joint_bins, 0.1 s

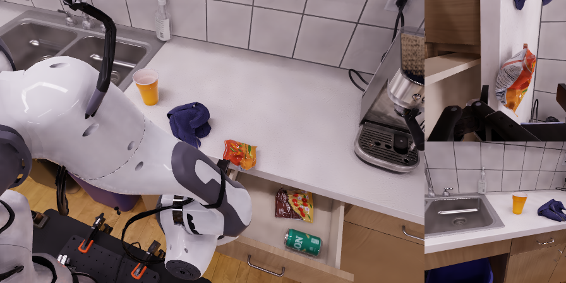R joints -47 7 0 -154 118 123 -75, 436 -244 246, 92 9 -39, 38 5 92, 78. Camera 3 -385 942, 59 24 -77, 38 -92 0

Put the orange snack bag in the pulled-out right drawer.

127 131 128 129 128 126 127 229
